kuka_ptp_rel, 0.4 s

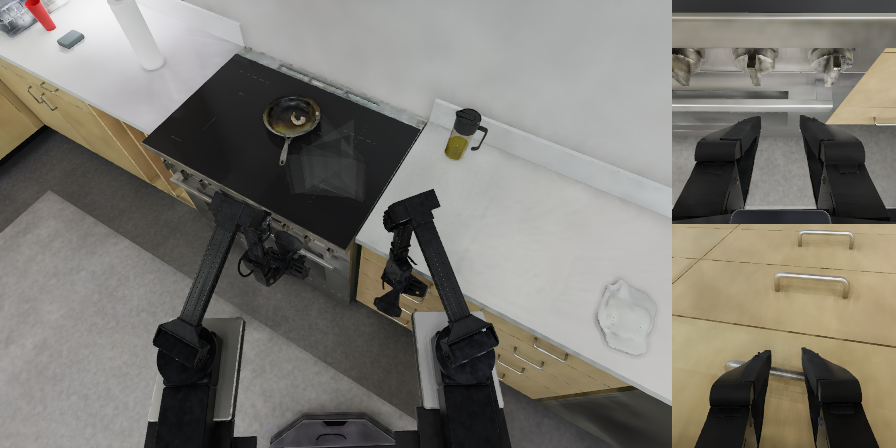R joints 22 67 27 -94 23 -33, 273 -268 68, 10 -37 -92, 52 81 -27, 23. L joints -29 59 36 2 -53 2, 356 101 148, 62 -37 -69, -51 -86 0, 31. Camera -134 -35 1269, 47 1 -88, 0 -100 -2

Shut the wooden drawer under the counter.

R: PTP_REL {A1 5.84, A2 -3.91, A3 5.62, A4 2.03, A5 -0.45, A6 4.07}
R: GRIP(23.3)
L: GRIP(31.0)
